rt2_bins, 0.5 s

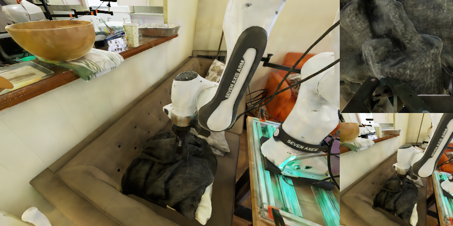R 400 104 291, -1 1 -100, -25 97 1, 59. Camera 310 481 802, 28 -73 -63, -93 -37 2

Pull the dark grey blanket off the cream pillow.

0 128 128 121 127 128 128 199
